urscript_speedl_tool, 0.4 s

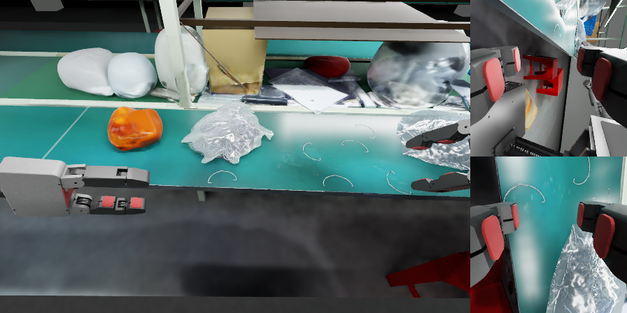R 549 503 446, -21 86 47, 10 -46 88, 106. L -259 523 358, 93 33 19, 33 -94 1, 106. Base. Head 0 46. Camera 570, 0 72 69, 100 0 0

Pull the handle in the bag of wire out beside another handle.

speedl(in_tool([-0.028, -0.003, 0.023, 0.08, -0.54, -0.39]), a=5) # right
rq_move(0) # right
speedl(in_tool([0.000, 0.000, 0.000, 0.00, 0.00, 0.00]), a=5) # left
rq_move(0) # left
set_base([0.000, 0.000, 0.006])
set_head([0.00, 0.00])
